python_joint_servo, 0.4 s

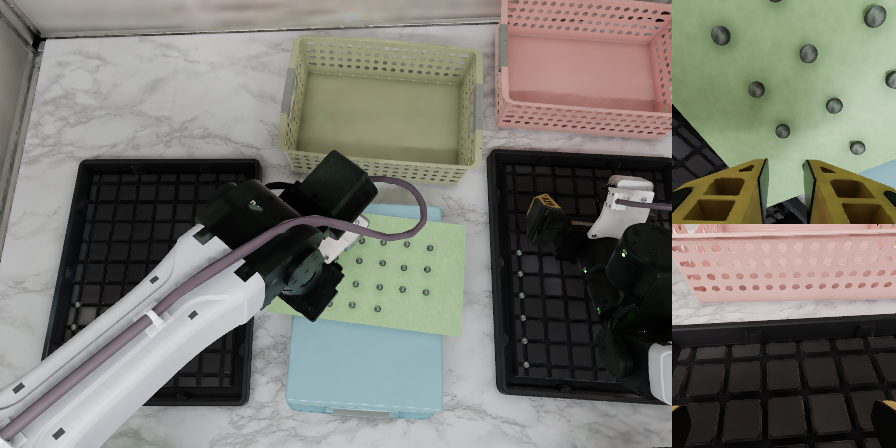R joints 4 89 20 42 9 4, 375 -314 66, 88 -12 -46, -13 -99 1, 93. L joints -41 103 85 -67 -3 -2, 266 77 119, 8 -3 -100, -65 -76 -3, 18. Camera 145 32 694, 32 0 -95, -3 -100 -1
right.servo_j([0.069, 1.560, 0.344, 0.728, 0.156, 0.074])
right.gripper.move(0.093)
left.servo_j([-0.713, 1.794, 1.485, -1.177, -0.047, -0.028])
left.gripper.move(0.018)

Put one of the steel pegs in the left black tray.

left.servo_j([-0.725, 1.829, 1.512, -1.246, -0.020, 0.000])
